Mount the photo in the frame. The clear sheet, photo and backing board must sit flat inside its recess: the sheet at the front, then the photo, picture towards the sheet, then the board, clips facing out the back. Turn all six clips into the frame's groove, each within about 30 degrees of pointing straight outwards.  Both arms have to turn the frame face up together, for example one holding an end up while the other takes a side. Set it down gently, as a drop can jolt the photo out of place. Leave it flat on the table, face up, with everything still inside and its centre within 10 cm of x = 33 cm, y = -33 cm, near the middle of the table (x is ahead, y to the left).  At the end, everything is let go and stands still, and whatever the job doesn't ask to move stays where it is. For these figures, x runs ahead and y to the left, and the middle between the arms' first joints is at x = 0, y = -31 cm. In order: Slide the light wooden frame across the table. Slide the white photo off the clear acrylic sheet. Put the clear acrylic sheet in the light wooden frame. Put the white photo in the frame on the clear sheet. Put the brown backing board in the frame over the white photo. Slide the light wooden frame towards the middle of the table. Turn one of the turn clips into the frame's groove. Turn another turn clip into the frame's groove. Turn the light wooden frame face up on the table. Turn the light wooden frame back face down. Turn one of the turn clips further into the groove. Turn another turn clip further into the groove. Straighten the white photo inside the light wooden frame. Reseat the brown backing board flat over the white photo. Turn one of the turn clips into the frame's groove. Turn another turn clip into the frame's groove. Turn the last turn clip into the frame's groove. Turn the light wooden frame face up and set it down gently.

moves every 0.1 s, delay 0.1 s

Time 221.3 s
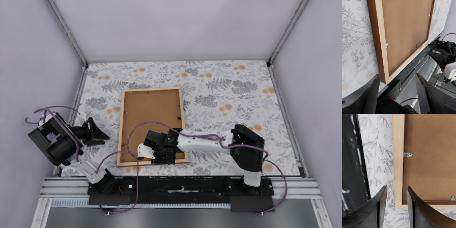C561 R492728318474596500496499600030 L423719341578556528557418504054

R502501501
R502501501
R502501501
R502501501
R502501501
R502501501
R502501501
R502501500
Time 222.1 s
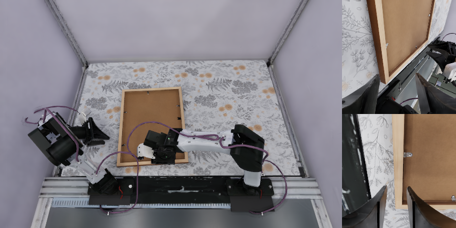C561 R492728318474596500497500600030 L423719341578555529557418503054

R504506502500499498500 L502500502
R507511503500498497500 L504500503
R507511503500498497500 L504500503
R506510502500498497500 L503500502
R506517501500498497500
R506524500500498497500
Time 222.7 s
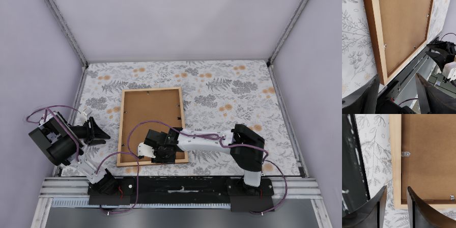C561 R492728318474596500498500600030 L424719342579555528556417504054

R506530500500498497500
R506536499500498497500
R506533500500498497500
R505528500500498497500
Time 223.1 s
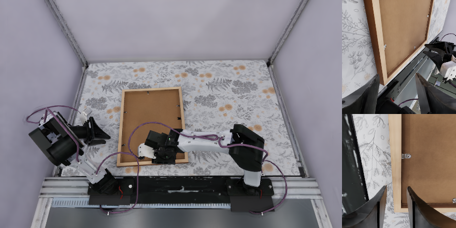C561 R492731318473596500498499600030 L424719342578555529557418504054

R505522500500498497500
R505519500500498497500
R507519499500498496500
R508518499500498495500
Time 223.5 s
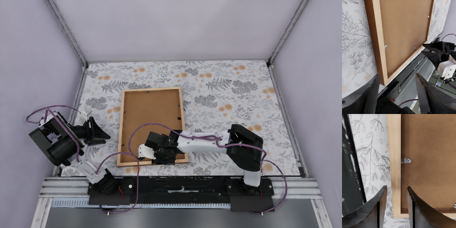C561 R492734318473596500497499600030 L424719342578555529557418503054

R506512500500498496500
R502504501
hold
hold
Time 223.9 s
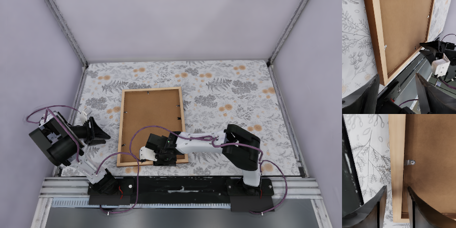C561 R493737318475597499495500600030 L424719342578555529557418503054

hold
hold
R501501500500501500470
R501501500500501500470
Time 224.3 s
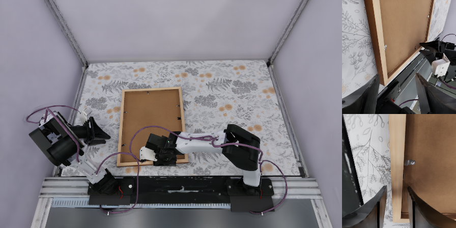C561 R493737319475597500495499600021 L424719342578555529557418503054

R501501499499501500480
R501501499499500500486
R501501499499500500486
R501501499500500500486
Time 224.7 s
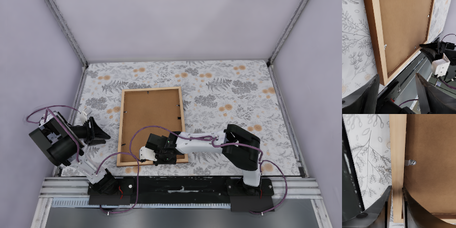C561 R493737318475597499495499600015 L424719342578555529557418503054

R501489500497500499490
R501477501494500499490
R501465502491500499490
R499453502489500500490
R498446501488500501490
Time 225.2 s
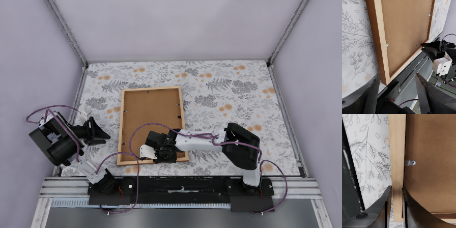C561 R493731320477597494496506600016 L424719342578555529557418503054

R500445500487500501490
R500457499490500501490
R501470497493500501490
R501481495496499501490
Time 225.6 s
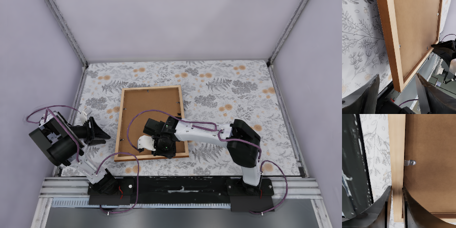C561 R493723321477596487496513599015 L424719342578555529557418503054

R499485495497500501490
R499485495497500502490 L507506503
R499484495497500502490 L515511506
R499486495497500502490 L514510506
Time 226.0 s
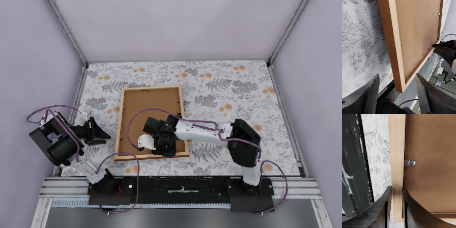C561 R493722321477596486496514599015 L427720342579555527556417504054

R499487495 L512510509501498500500
R499491496 L508509512502497501500
R499493497 L509510511502497500500
R499494498 L507507509502498501500
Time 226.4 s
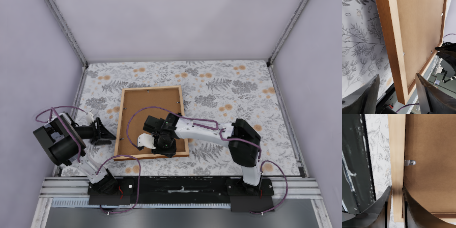C561 R493720321477596485496515599015 L432723343579555526556417504054

R499494498 L505506509502497501500
R499494498 L503505509502497501500
R498495498 L505505509502498501500
R498496498 L505505509
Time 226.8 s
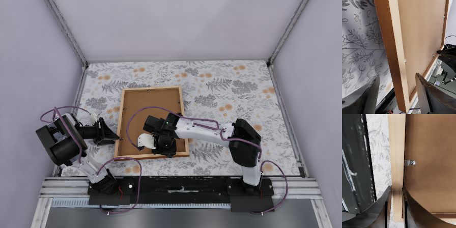C561 R494720321477596484496515599015 L434725344579555527556417504054

R497497500 L505506509
R497499501 L505505508502498500500
R496499501 L503504507502498500500
R496499501 L501502507502498500500
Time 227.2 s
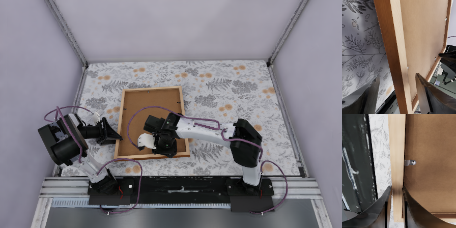C561 R494719320477596484496516599015 L436727345579555527556417505054

R497500500 L499500506503498501500
R498500501 L498500506503498501500
R498500501 L498499505
R498500501 L498499505502499500460
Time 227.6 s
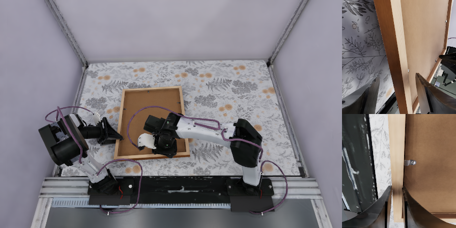C561 R494719320477596484496516599015 L436727345579555528556417504054

R498500501 L499500504501499500460
R498500501 L499500503501500500460
L497502502501500502473
L497502502502501502474
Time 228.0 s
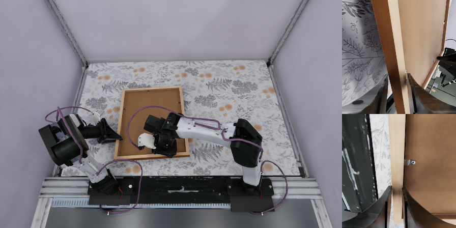C561 R494719320476596483496516599015 L436726346579554529555417506027

L497502502502501502474
L497502502
L498502502
L498501502
L498501501
L498501501
L498501501
L498501501
L498501501
L498501501
L498501501
L498501501
L498501501
L498501501
R500509499504500504490 L499497501
R501517498507500508490 L501494500
R502525497510501511490 L502491499
R505528496511500512490 L505487497
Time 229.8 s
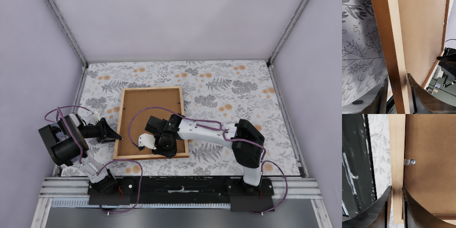C561 R493721320468594487497513599015 L435726346578555529557418503027

R507531496512500511490 L508483495
R509533497513499510490 L510481494498498496490
R509526499510499505490 L510483494496497495490
R509519500508498500490 L509486494495497494490
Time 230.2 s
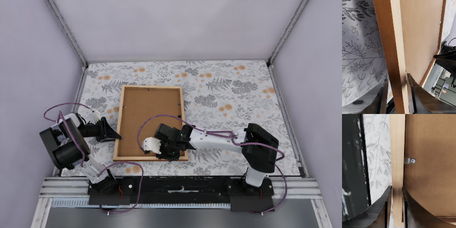C561 R493728319453588495498505600015 L435724346576558530561421498026

R509514500506498497516 L509489495494497493490
R509513500505498496516 L509490495494496493490
R510513500505498496515 L509489495494496493490
R510513502506499495500 L510488493493496492490
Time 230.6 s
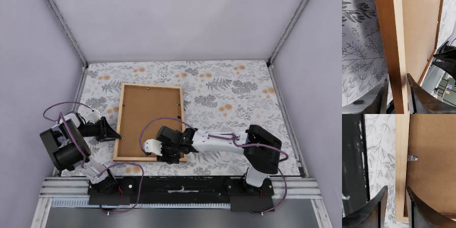C561 R492727318451587496497503600030 L435725347575558530562422497025

R512515501504499494500 L511488493493496491490
R510512500503499495500 L510489493493496492490
R506508500501499496500 L510490493493497492490
R507490499 L509492494495498493490
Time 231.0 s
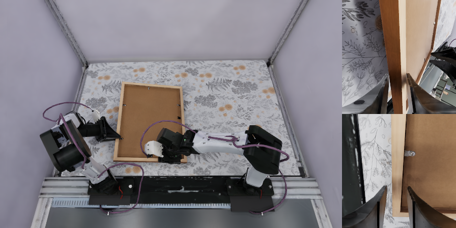C561 R494730319455589499496499600030 L435723346576558530561421500025

R508474497499501498500 L507494496497499494490
R511459496 L505496498498499495490
R506458497 L504497499499499496490
R512457504499506502500 L503498500500499497490
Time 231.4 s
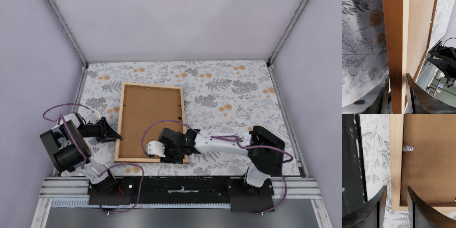C561 R497723319456590500496498600030 L437722345577557529558419503024

R523465508499511500500 L502499501
R533468513498514499500
R538469519498519499500
R541473522497522499500
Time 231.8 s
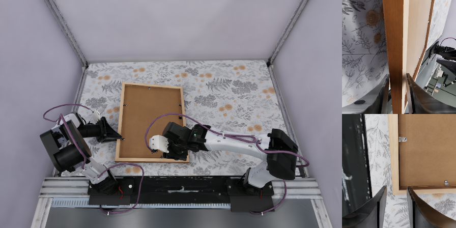C561 R504712322453588506506497600030 L437721345578555529556417503024

R540481520496521498500
R541484519496521498505 L500502500
R543486518496521498505 L499502500
R541488516496521498500 L499502500
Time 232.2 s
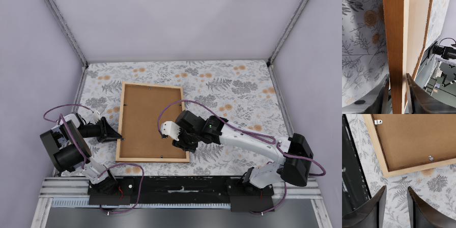C561 R513706329453587514522496597035 L438721345579554530556417504024

R542487516496521498500 L503488500501499501490
R542487516495522498500 L508474499502497501490
R541488515495521499500 L510465498503496501490
R539485517495521500500 L515456497503495500490
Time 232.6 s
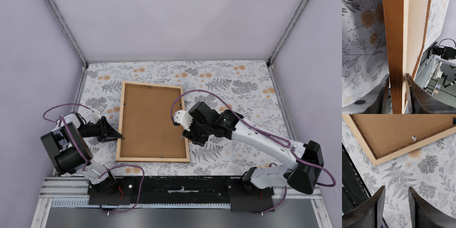C561 R524701335457587523541497591035 L439717345577555532557418503024

R535481517496521501500 L518455497503495499490
R530480517497519502500 L517458498502496499490
R525472521498522504506 L522452500503495500490
R521466524499524506506 L525446503504494501490
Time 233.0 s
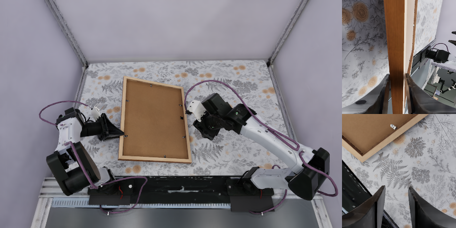C561 R534697340461587529557498582036 L445705343576553537556417504022

R513460528499526509506 L530442505506493506490
R506458529500527511500 L531441508507492510490
R495459529499527512500 L529448511507490516490
R487463529498527513500 L523457518508488522490
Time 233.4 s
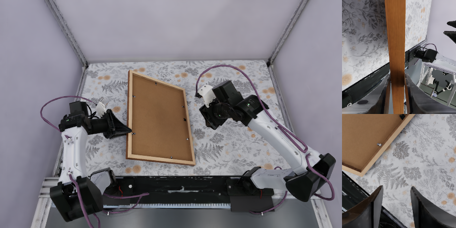C561 R537684349461582542574501567042 L458689338574556537559419504020

R480466528498527513505 L518461525510486522490
R477467527498526514505 L514464530512484521490
R479472522499522512500 L506471533514484518490
R476471522499520513500 L504473535515483517490
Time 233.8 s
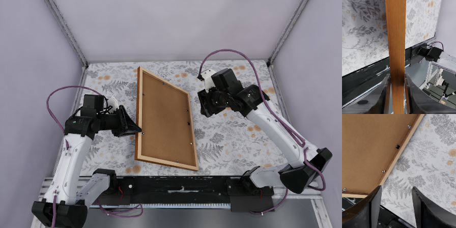C561 R531675357462577551586510550046 L468680335565567536570429504020

R475471523500521513500 L505473537517484518490
R477472523500519512500 L503474538518484518490
R476471524501520513505 L506473539519483519490
R476470525501521513505 L507473540521484520490
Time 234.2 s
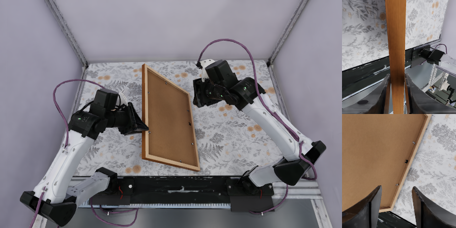C561 R525667362462572558591518537047 L475676334558572537576436505020

R478472523501519512500 L506474540521484519490
R476471524501520513500 L509474540522485520490
R477472524501521513500 L512474540523485521490
R480475522500519511500 L511475539523485521490
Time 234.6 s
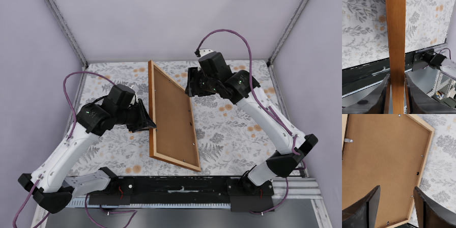C561 R516657369464565567593529522051 L484669335547578541584446505020

R479474523501519511505 L515476539524486522490
R481475523500520511505 L516477538525486523490
R484480520500518510500 L511479537524486522490
R491489513499514507500 L510482537523487521490
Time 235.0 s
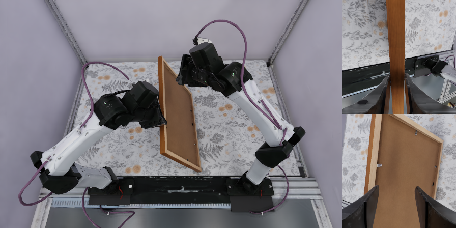C561 R510649375467559573592537512055 L493665336537580547590456503020

R499500507498509503500 L506485535522488520490
R502502504498506501500 L504486535522488519490
R501501504498505501500 L500488535521489518490
R500501504499504501500 L497490534521489516490
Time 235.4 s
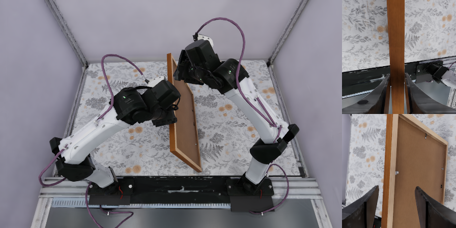C561 R510649375470560574592539506055 L500662336529581550593464503020

R499500505499503501500 L495491534521490516490
R499501504 L495491534521490515490
R499502503 L494491534520491515490
R500501502 L494492534520491515490
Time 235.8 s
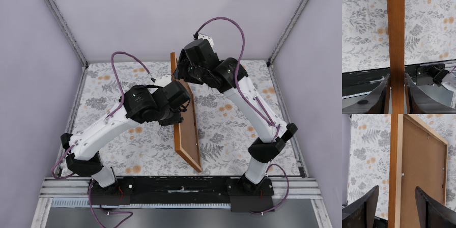C561 R509649376471560575592540504055 L504661336526581552595468503020

L494492534520491515490
L493492534520491515490
L490493534520491514490
L487494534520492513490
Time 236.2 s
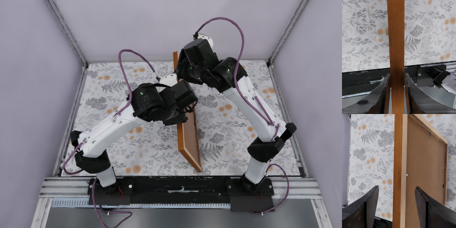C561 R509649376471560575592540503055 L506660336523582553596472503020

L485495533520492512490
L485494533520492512490
L485495533520492512490
L485494533519492511490
L485495532519492511490
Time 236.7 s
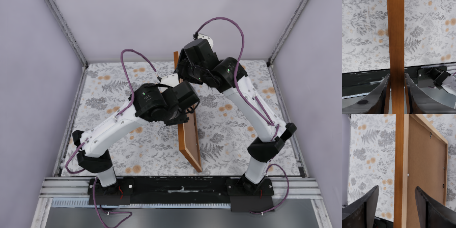C561 R509648376471560575592540503055 L506660336522581554596472502020

L485495531518492511490
L486495529516493510490
L486495526515493509490
L487495524513493508490
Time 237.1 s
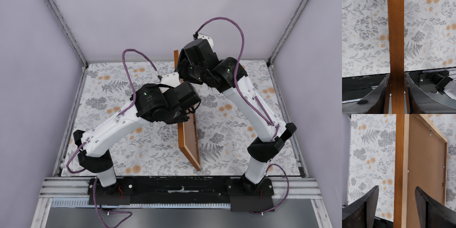C561 R509648376471560575592540503055 L506660339519579559597475502020

L487496521512494507490
L488496517510494506490
L489496514508495505490
L490496512507495504490
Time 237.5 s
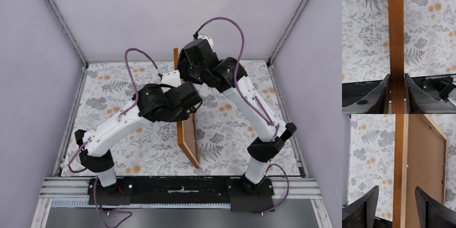C561 R509648376471560575592540503055 L505660342516576563598478502020

L491496510506495503490
L492496508505496502490
L494496505503497501490
L495497502
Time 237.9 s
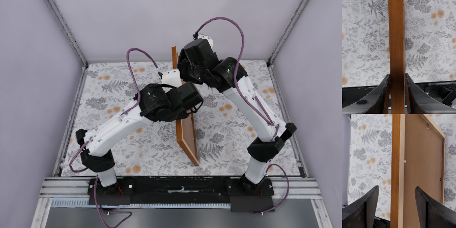C561 R509648376471560575592540503055 L504659344512573567598481504021

L496497501
L497497500
L498497499
L499497498
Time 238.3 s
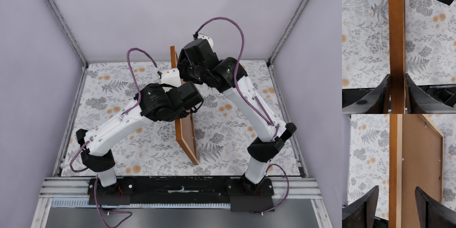C561 R509648376471560575592540503055 L503659345510573568598482504021

L499497498
L499498498
L499498498
L499498498
L499498498
L499498498
L499498498
R493506508 L499498498
R486511515 L500498498
R487511515 L500498498
R486512518 L500498498
R489508517 L500498498
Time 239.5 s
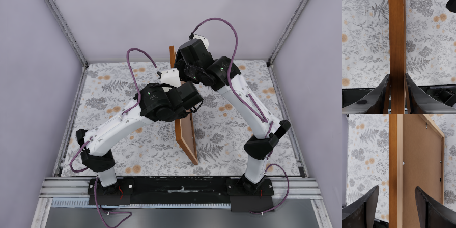C561 R506653380472562573593538503055 L503659345510573568598482505021

R489505518502500503500 L501498499
R492502514502500503500 L501498499
R492502513502499503500 L501498499
R493501510502499502500 L501498499
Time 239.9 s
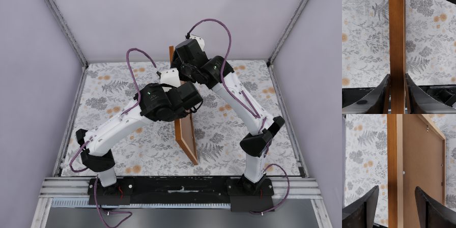C561 R504656384473562574592538502055 L503659345510573568598482505021

R493501510502499502500 L501498499
R493504511 L501498499
R493504511 L501498499
R494502510 L501498499
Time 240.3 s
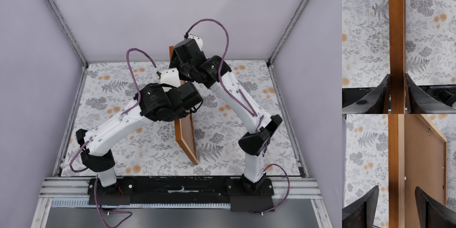C561 R503658387473562574593538502055 L503659345510573568598482505021

R494501510502499503500 L501498499
R495498507502499503500 L501498499
R496497505502499503500 L502498499
R496499503 L502498500
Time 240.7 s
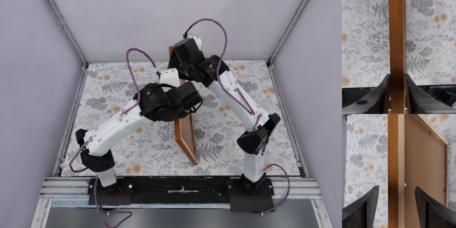C561 R503658388472561574592539503055 L502659345510573568598482505021

R497500502 L502498500
R497501501 L502499500
R497501501500499501495 L503499500
R498502501500499500495 L503499500
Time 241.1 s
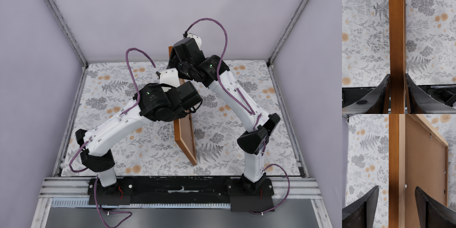C561 R502657389471560575592540504053 L502659344509573567598482505021

R499503500499500500495 L502499500
R500503501499500500494 L502499500
R500503500499500499495 L502499500
R500503500499500499494 L502499500
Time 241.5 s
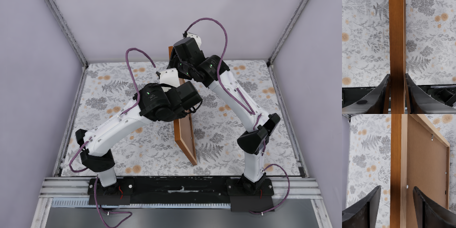C561 R502657389470559575591540504046 L502659344509573567598482505021

R500503500499500499494 L502499500
R500502500500500500495 L502499500
R501499499500500500494 L502499500
R501499499500500500494 L502499500
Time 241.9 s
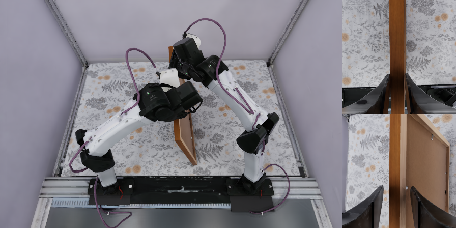C561 R502659389471560574592540504039 L502659344509573567598482505021

R501498498500500500495 L502499500
R501498499500500500494 L502499500
R501498499500500500494 L502499500
R501498499500500500494 L502499500
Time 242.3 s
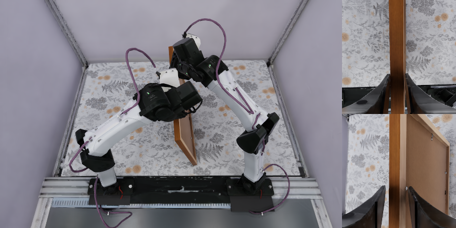C561 R502659389471560574592540504031 L502659344509573567598482505021

R501498499500500500494 L502499500
R501498499500500500494 L502499500
R501498499500500500494 L502499500
R501498499500500500494 L502499500
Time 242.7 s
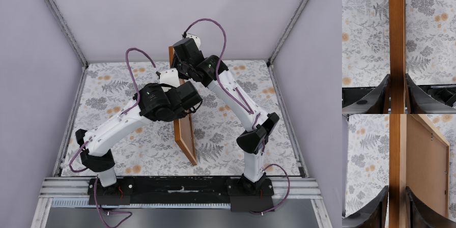C561 R502659389471560574592540504025 L502659344509573567598482505021

R501498499500500500495 L502499500
R501498499500500500495 L502499500
R501498499500500500507
hold
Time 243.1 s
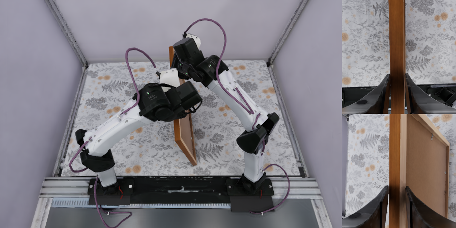C561 R502659389471561574592540504025 L502659344510574567598482505021

hold
hold
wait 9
L500500501501500500530
L500500501501500500530
